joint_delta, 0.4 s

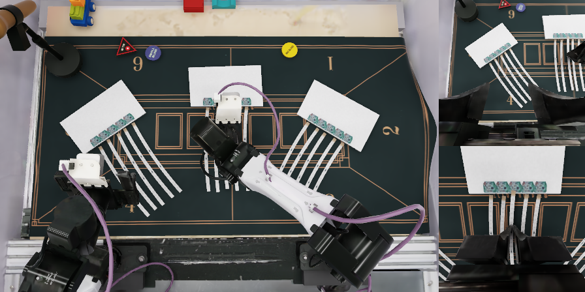R joints 48 117 75 -18 29 42, 349 -6 28, 65 0 -76, -2 -100 -1, 8. L joints -19 35 30 -33 -15 -12, 222 266 151, 79 -1 -62, -1 -100 1, 93. Camera 209 17 813, 12 -1 -99, -1 -100 1

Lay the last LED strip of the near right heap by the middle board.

R501506500487505509493 L500500500500500500501
